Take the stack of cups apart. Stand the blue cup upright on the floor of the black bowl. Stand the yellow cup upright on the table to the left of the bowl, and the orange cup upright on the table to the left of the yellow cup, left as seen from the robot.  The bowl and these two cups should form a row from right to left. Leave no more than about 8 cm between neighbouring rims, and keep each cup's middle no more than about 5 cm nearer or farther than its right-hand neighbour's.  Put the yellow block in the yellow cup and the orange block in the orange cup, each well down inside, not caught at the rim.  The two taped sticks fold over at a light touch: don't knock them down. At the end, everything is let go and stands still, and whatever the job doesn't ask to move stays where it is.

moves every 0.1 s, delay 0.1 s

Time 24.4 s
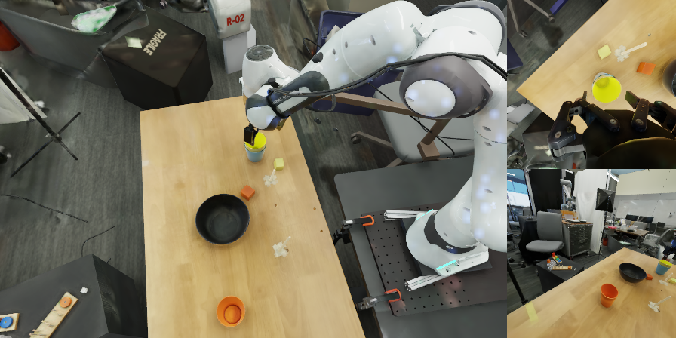C560 R506723414500600500456500410087e582588354

hold
hold
R501499498
R501499498
R501499499
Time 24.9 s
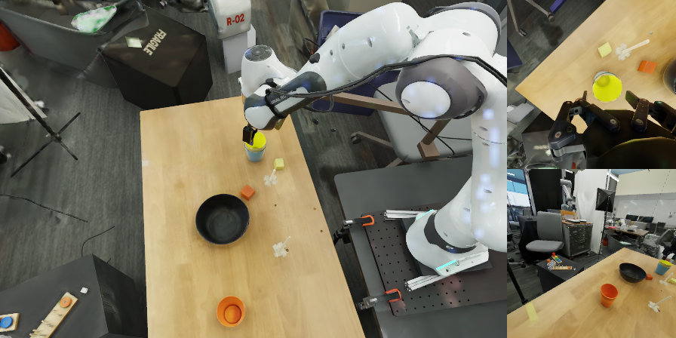C560 R505723414500600500456500410087e581589355

R502499499
R502499499
R502499499
R501499499
R501499499
R501506497
R500511495
R499516494
R499518495
R498518497
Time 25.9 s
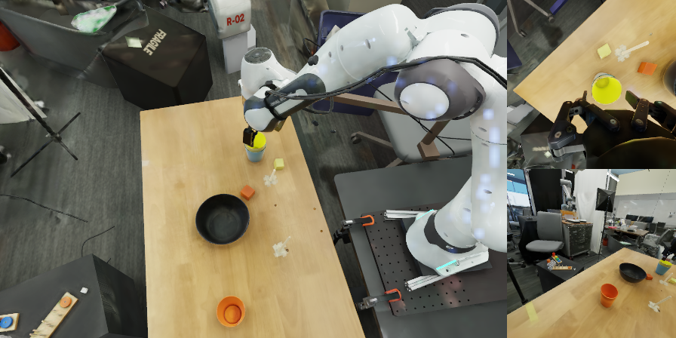C560 R505725413501600499456500410087e580590355

R497516500
R496515502
R495514503
R494514503
R494512503
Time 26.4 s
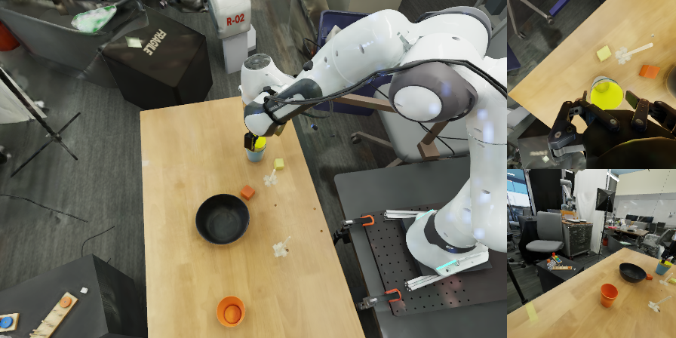C560 R506729412502600498456499410087e579592355

R493509503
R493506503
R493505503
R492504503
R492504503
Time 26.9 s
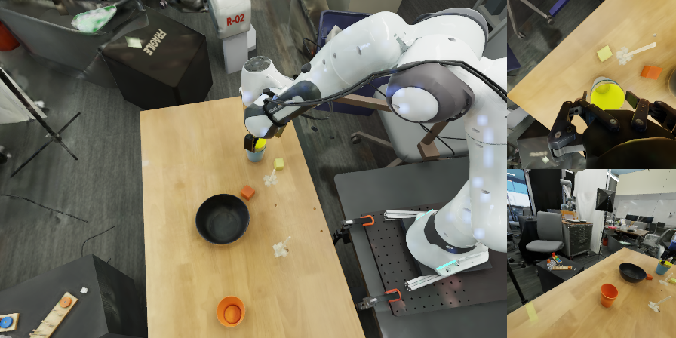C560 R506731412502600499456500410087e578592355

R494504502
R496504501
R498502501
hold
hold
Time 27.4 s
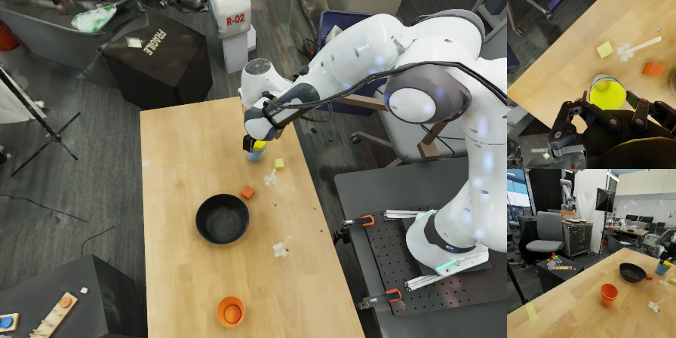C560 R505732412500600500456500410087e578593356

hold
hold
R500499501499500500460
R500499500500500499460
R501499500500500499460
R501500499500500499460
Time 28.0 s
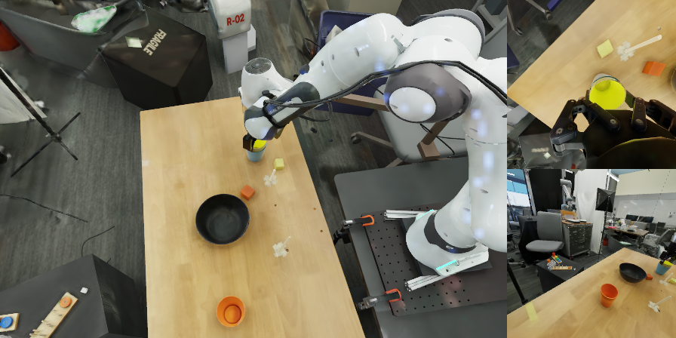C560 R505732413499600500456500410077e578593356

R501493499500500499460
R501485499500500499460
R502471499
R503457498
R504439493
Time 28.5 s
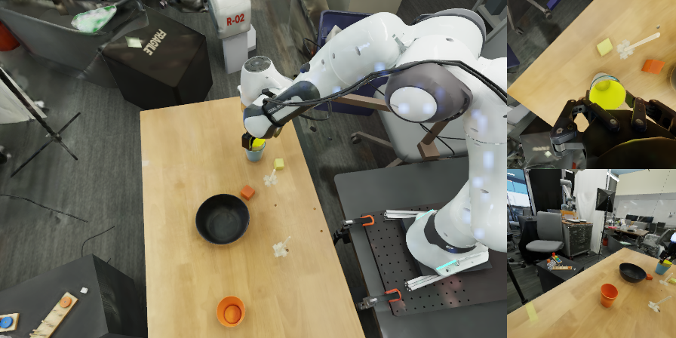C560 R503729413498600500455500410077e579592355

R505427489499499498490
R504430471500498498490
R502437453500497497490
R503455443501496497490
R505470440501496497490
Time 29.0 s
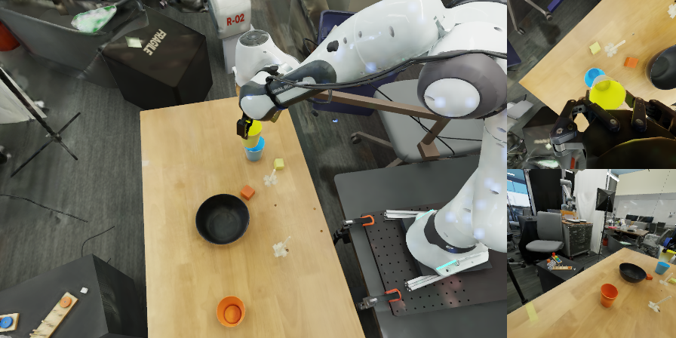C560 R499708407497600499456498410077e586583350

R507479443501497497490
R512487461501498497490
R512488463501498497490
R511488462501497497490
R508488456502497497490
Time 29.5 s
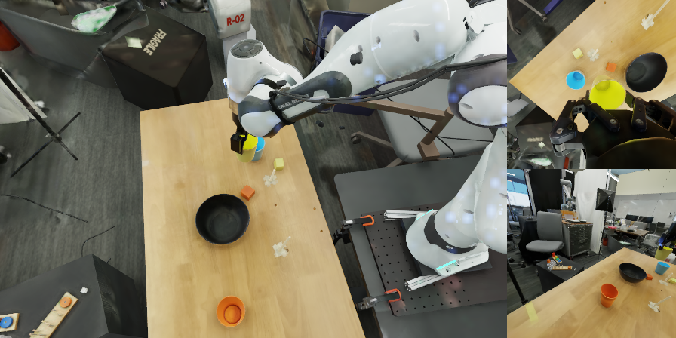C560 R496702390498600498459498409077e590578342

R509489464502497497490
R509490462502497497490
R509491460502497498490
R508491455502497498490
R509492465502498498490
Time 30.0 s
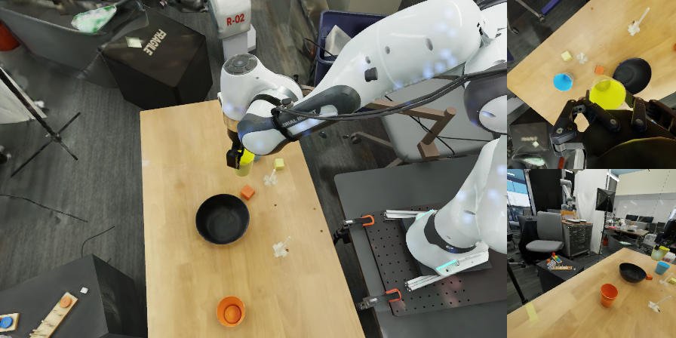C560 R494700376498600498462498408077e591576338

R508493464502497498490
R507495463502497498490
R505497458502497498490
R507497467502498498490
R506498466502497499490
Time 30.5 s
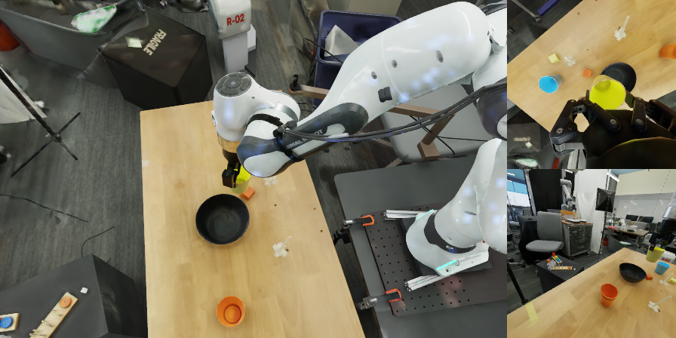C560 R491700361499600498464498407077e591575334

R506499464502497499490
R504500459503497499490
R505499469503497499490
R504502467503497500490
R503505467503497500490
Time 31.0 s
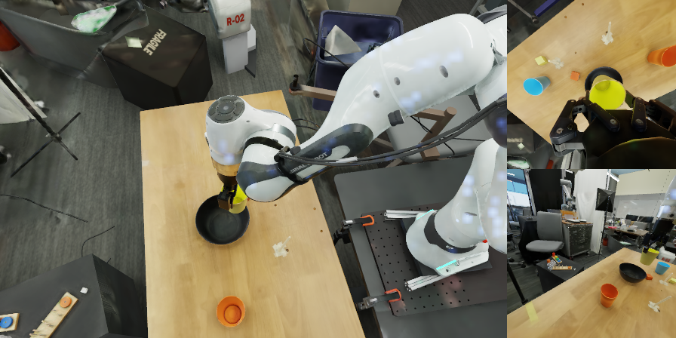C560 R489700346500600497467498406077e591575331

R501508462503497500490
R501507471503497501490
R499511470503497501490
R498515469503497501490
R496519464502497500490
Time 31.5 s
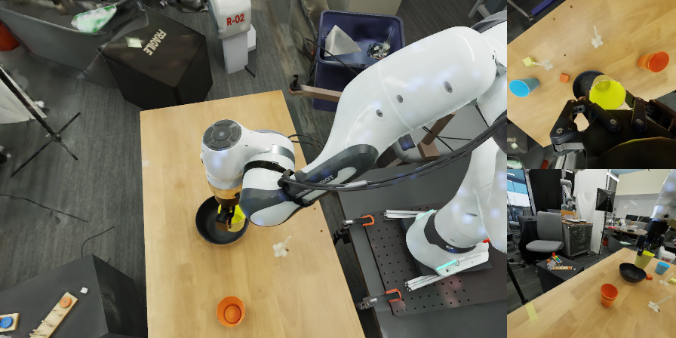C560 R488702333500600498470498405077e589575328

R497516472502498500490
R495519472502497501490
R493521472503497501490
R491525467503497501490
R492520475503498501490
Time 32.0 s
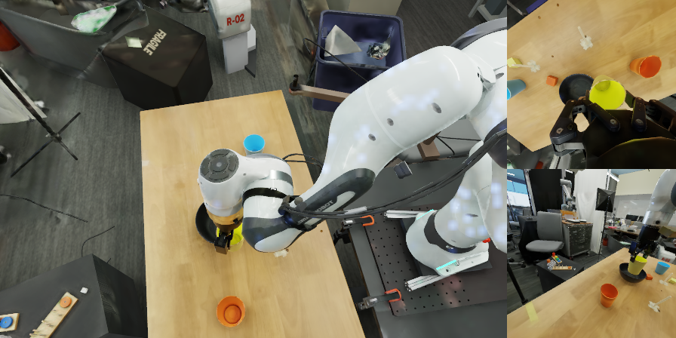C560 R487709321501600498472498404077e585577325

R491525476502497501490
R491529477502497501490
R491535475502497501490
R492528481503498501490
R493531485503498501490
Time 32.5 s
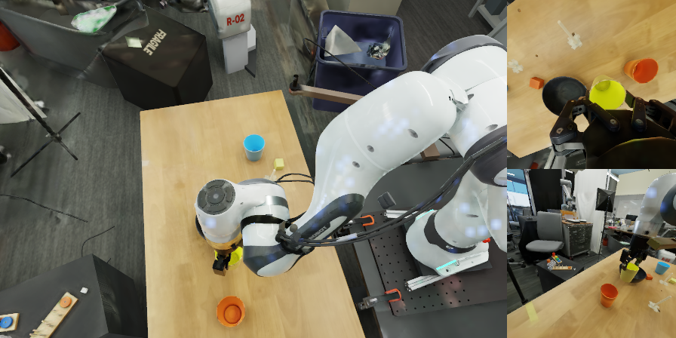C560 R485718310501600498474498403077e579582323

R493530490502498501490
R493530493502498501490
R494528495502498501490
R494525495503498501490
R495517497503498501490
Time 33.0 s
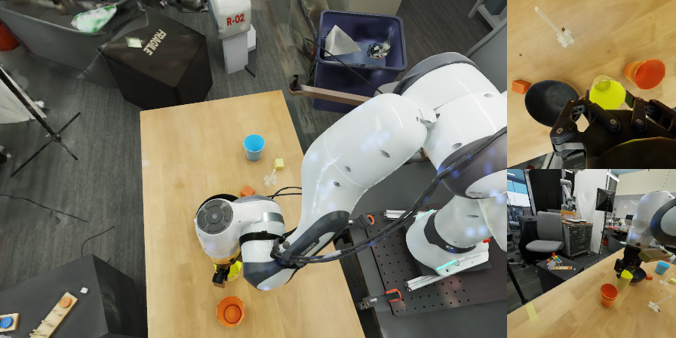C560 R484728306501600497475498403077e573587322

R495513499503498501490
R496511501503498501490
R496511502503498502490
R497512502503498502490
R498512503503499502490
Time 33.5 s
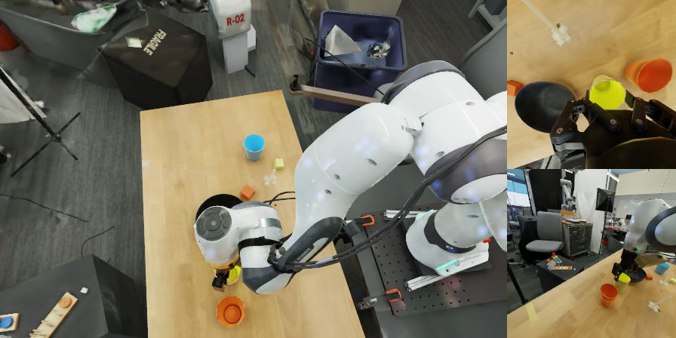C560 R484733304501600497476498403077e570591321

R498512503503499501490
R498510503503499501490
R497507502503498501490
R497504502503498501490
R497503502503498502490
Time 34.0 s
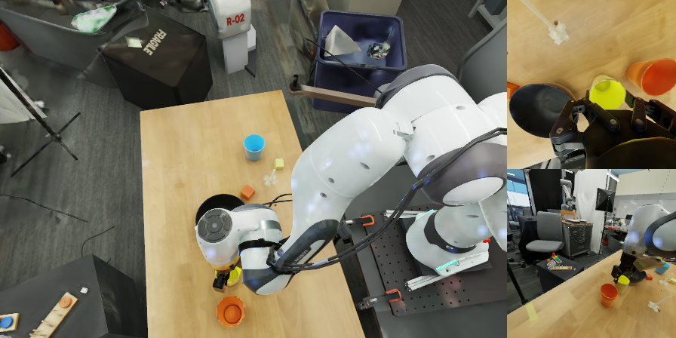C560 R484736304501600497476498403077e569592321

R498502503503498502490
R498502503503498501490
R500502502
hold
hold
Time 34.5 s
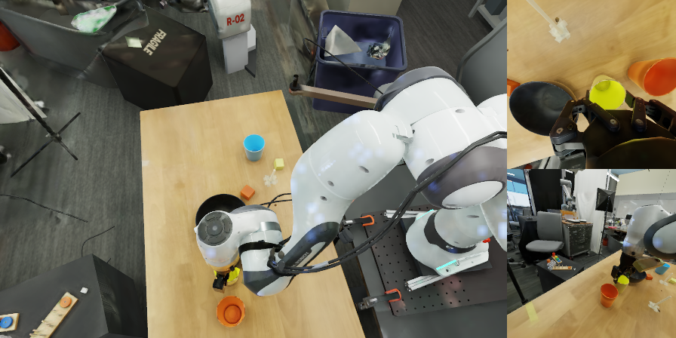C560 R483737305500600499478499403077e568593320

hold
hold
hold
R500501501500500500514
R500500501500500500511
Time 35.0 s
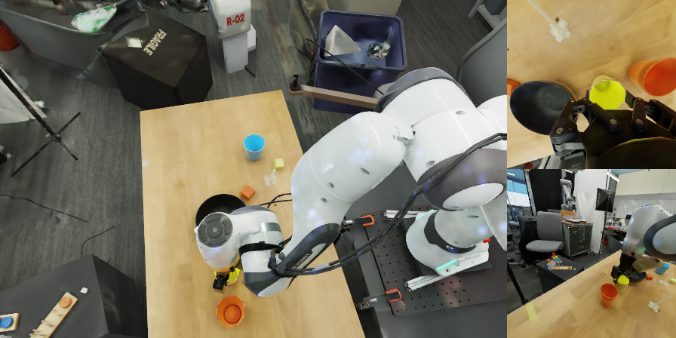C560 R483737305500600500478500402077e568593320

R500500501500500500511
R500500500500500500506
R500492499
R500485498
R502474506
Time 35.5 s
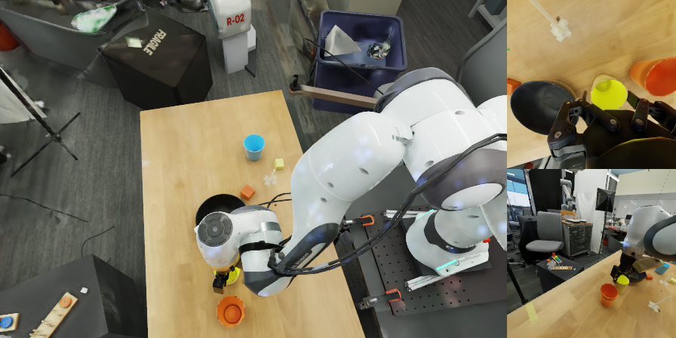C560 R483737305500600500478500403087e569592320

R505465513500501500500
R510466528
R517471540500502498500
R523478548499502497500
R526484550499501496500
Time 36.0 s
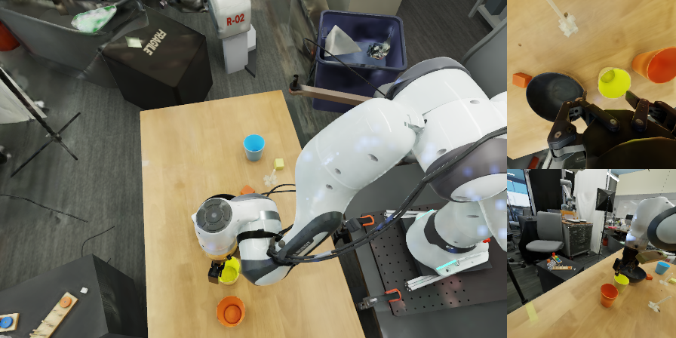C560 R480730313497600501475500403087e571589322

R526486549498501496500
R525487546498501497500
R522488530498500497500
R522488529497500498500
R522488530497500498500
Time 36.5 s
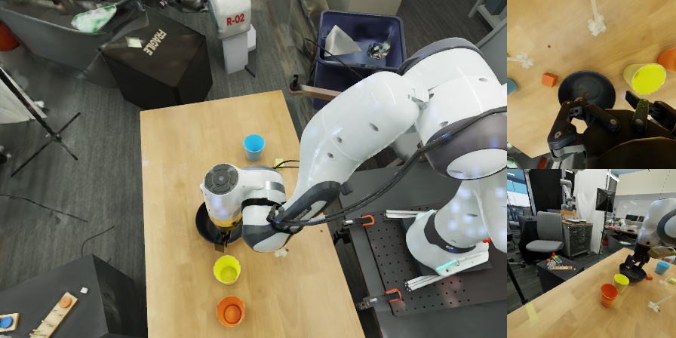C560 R484728332498600502472502404087e574587329

R522488537497501498500
R519488529497501498500
R519489530497501499500
R519489531497501499500
R520490536497501499500
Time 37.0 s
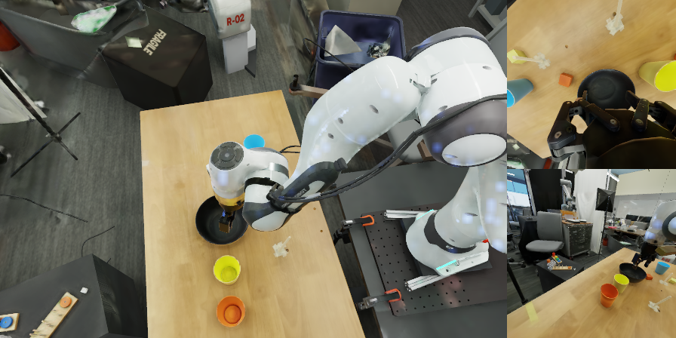C560 R487728345499600503469502405087e576586333

R518490527497501499500
R518490529497501499500
R518490530497501499500
R519490536496502499500
R517490527496501499500
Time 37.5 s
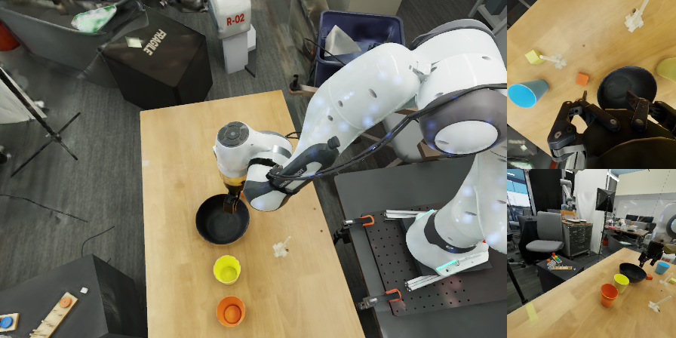C560 R491727360499600503466503406087e577585338

R516491529496501499500
R515491530497501499500
R515491535497501499500
R512491526496501499500
R511492528496501499500
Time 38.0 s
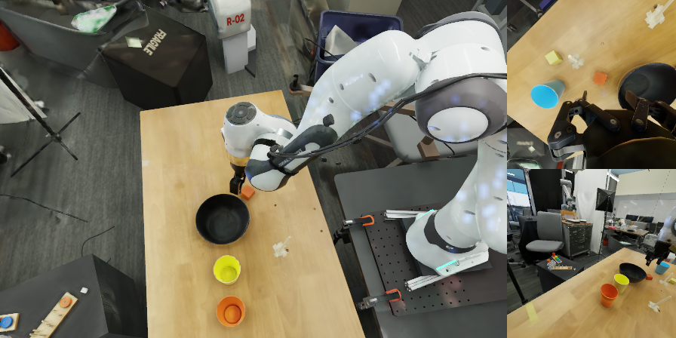C560 R495727374499600503463503407087e579585342

R510493531496501499500
R511494536496501499500
R509495527496501499500
R509498529496501499500
R508500531495501498500
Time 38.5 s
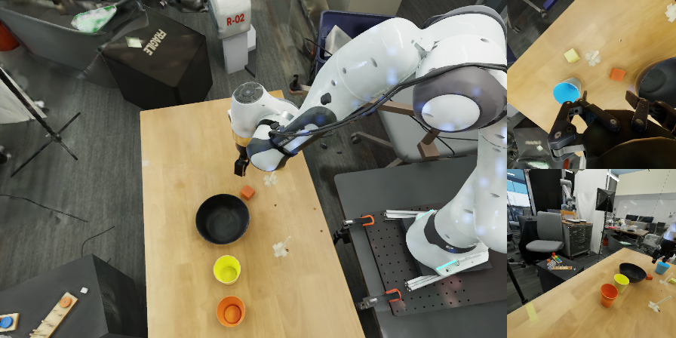C560 R498726388499600504460503409087e581586347

R509501536495501498500
R506500528495500499500
R506501528496500499500
R505501525495500499500
R505501523495500499500
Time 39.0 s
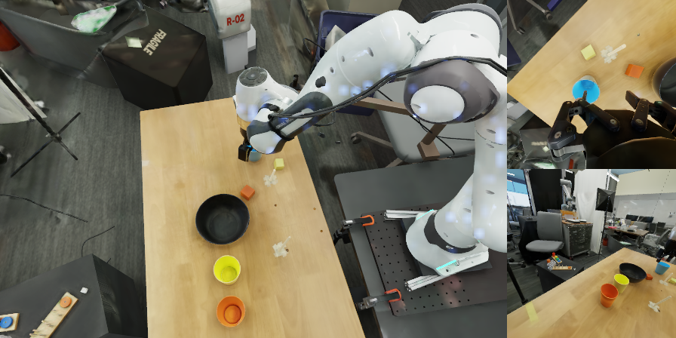C560 R501726402499600504457503410087e581588352

R504501521495500499500
R504501518495500499500
R502500510495499499500
R501500506495499499500
R501500504495499500500
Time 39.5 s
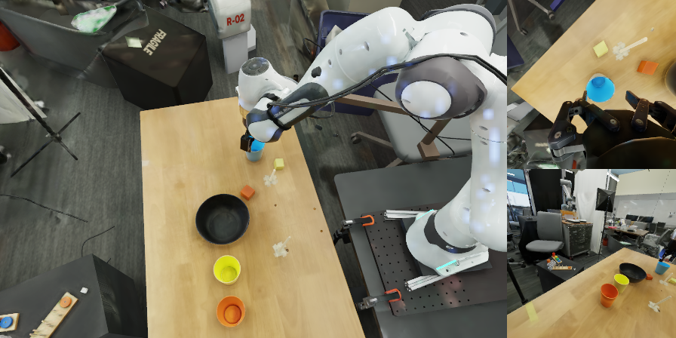C560 R503727411500600504456503410087e581590355

R501501504496499500500
R502501505496499500500
R502501506496499500500
R502501506495499500500
R501500504495499500500
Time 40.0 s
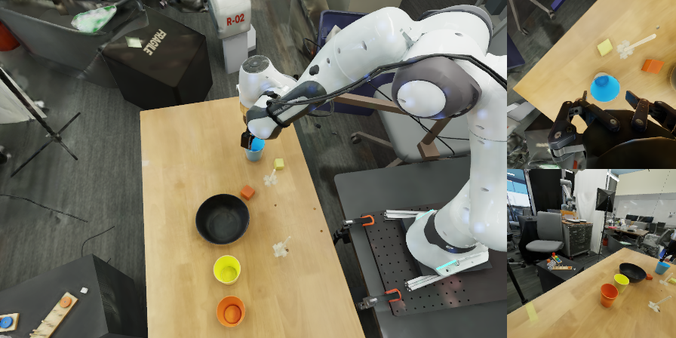C560 R504728414500600504456503411087e580591357

R501499501495499500500
R500499498495499500500
R500498496495499499500
R500498495495499499500
R500498495495499500500
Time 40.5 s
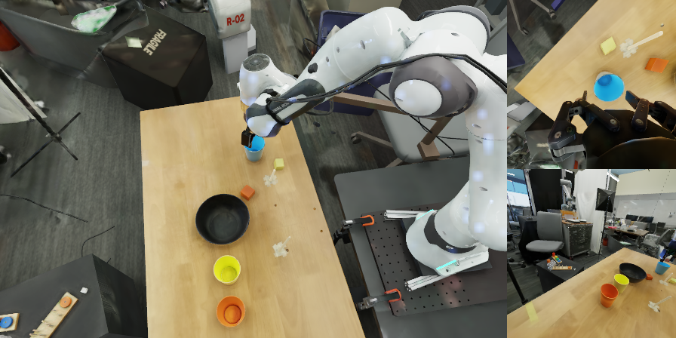C560 R504729415500600503455503411087e580592358

R500498496496499500500
R500499497
R500499498
hold
hold
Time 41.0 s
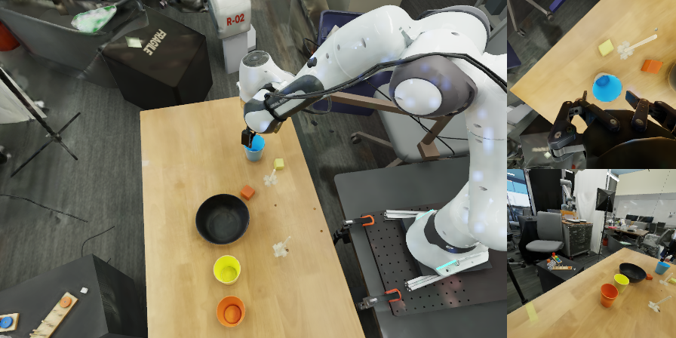C560 R504728415500600500456500410087e580592358

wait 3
R500507498
R500513497
R500517496
R499514498
R497512500
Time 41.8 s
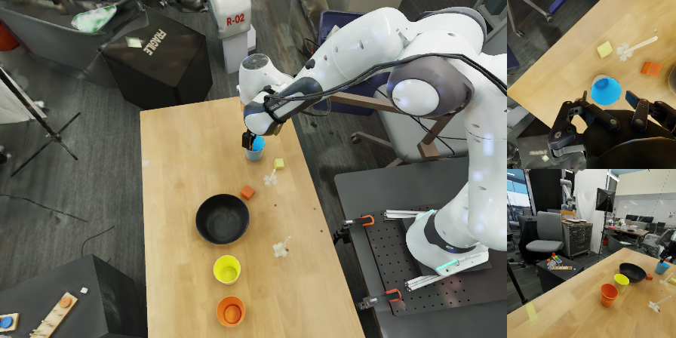C560 R505731413502600498456499410087e579593359

R496510502502500502500
R495510503503500502500
R495511503503500503500
R495511504503500502500
R495511503502500502500
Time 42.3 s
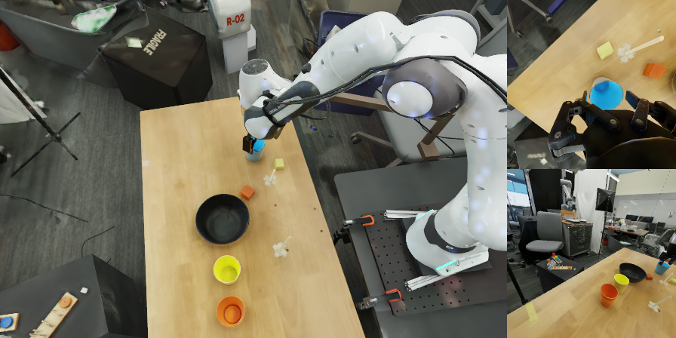C560 R505734412502600498456499410087e578595359

R495508503502500502500
R494505504502500502500
R494503504503500503500
R495502504503500503500
R496501503503500502500
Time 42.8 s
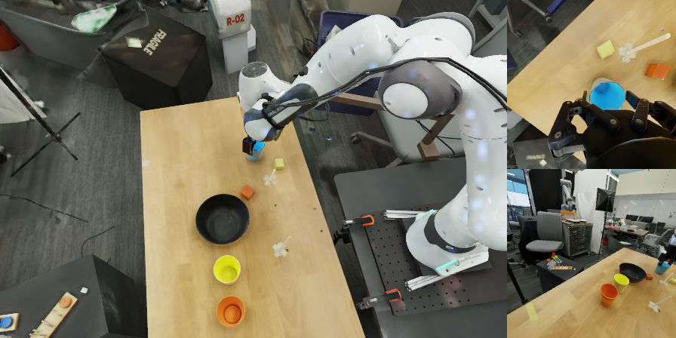C560 R505737412502600498457499410087e577597360

R496501503502500502500
R498501502
hold
hold
hold
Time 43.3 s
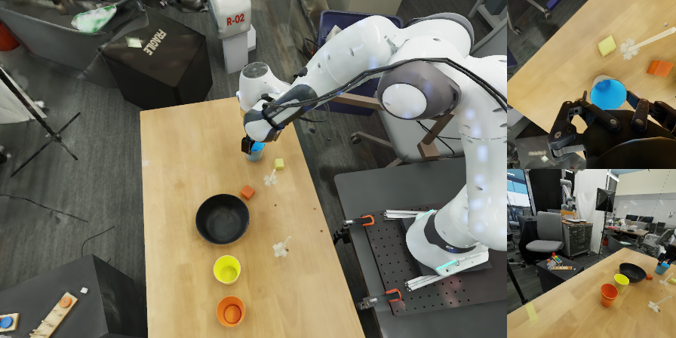C560 R503737413500600499457499410087e577597360

hold
R502500499
R502500499
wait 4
R500498500501500500460
R500498500501500500460
R501498500500500500460
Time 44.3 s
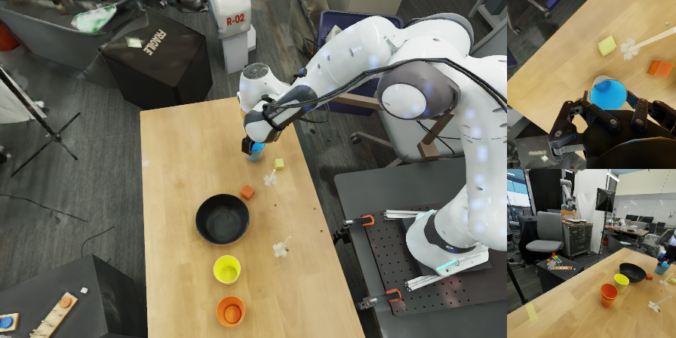C560 R504737413500600499457499410081e577597360

R502498500500500500460
R502491500500501500460
R502483500500501500460
R499470492
R496459483
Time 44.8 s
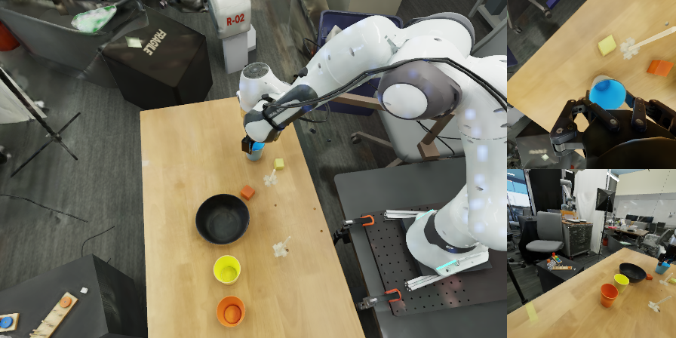C560 R503736414499600500457500410077e578596359

R491452464
R488450448
R489456443499501497490
R491464445499501497490
R494471451499501497490
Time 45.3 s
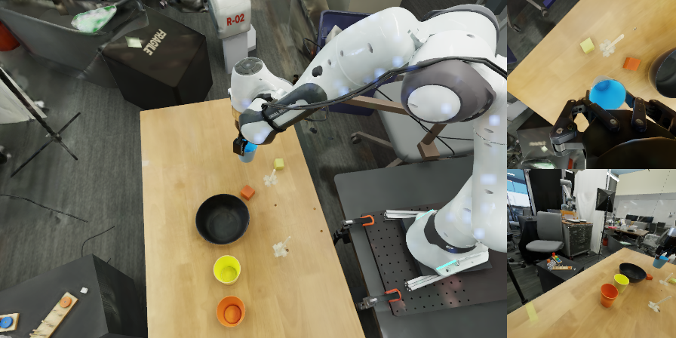C560 R496721400497600501457499410077e581588351

R499480467499501497490
R499483468499501497490
R497483466499501497490
R493482460500501497490
R495484466500501497490
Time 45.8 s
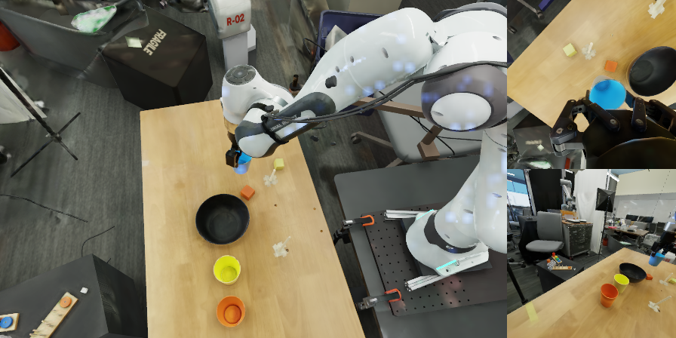C560 R492715386497600500457499410077e583583345

R494485464500501497490
R494487463500501497490
R492488460500501497490
R494490467500501497490
R494494466500501497490
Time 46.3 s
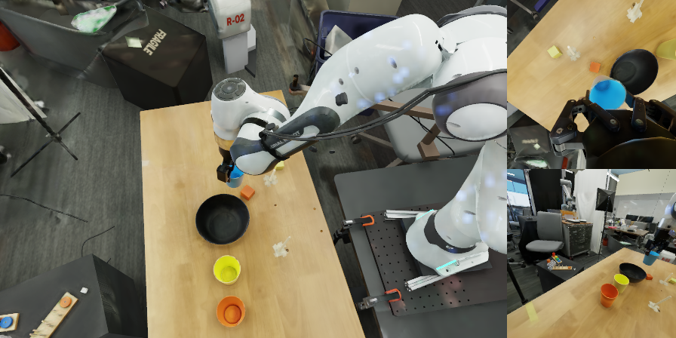C560 R486712371497600500458499409077e583582340

R493498465500502497490
R491501460500502497490
R493502468500501497490
R492511470500501497490
R491521472500501497490
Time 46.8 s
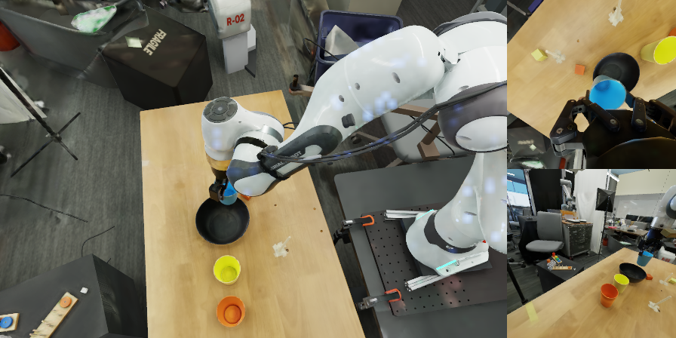C560 R483711357497600500457498410077e581582336

R488529471500501497490
R488526478
R485532484
R485533491
R485534494
